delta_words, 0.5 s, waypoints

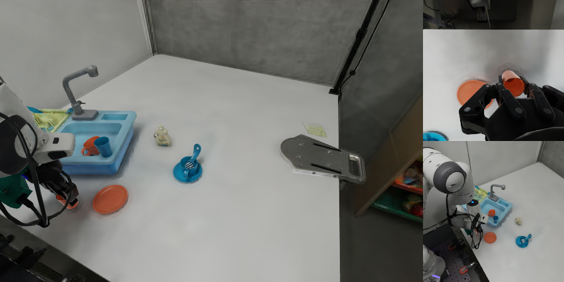R -402 520 328, -1 100 0, -91 0 41, 41. Camera 564, 0 67 74, 100 -1 0

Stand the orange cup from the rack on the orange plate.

R right 2 down 9 away 4 ccw 1 close 40
